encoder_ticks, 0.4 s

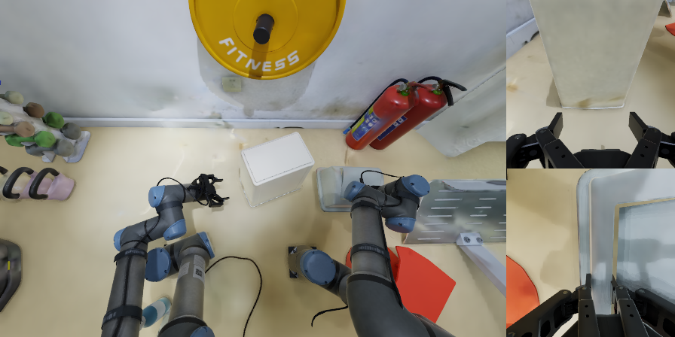R joints -117 -80 -131 -62 96 -120, 266 -560 124, 1 12 -99, 100 3 1, 24. L joints -68 -56 -153 -62 40 90, 313 72 162, 28 -71 -64, -93 -37 0, 88. Camera 72 -47 1022, 37 -1 -93, 1 -100 1
713,1139,563,1339,3142,684,24,1277,1413,305,1347,2504,3069,88

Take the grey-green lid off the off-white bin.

775,1095,518,1413,3061,741,4,1277,1413,305,1347,2504,3069,88
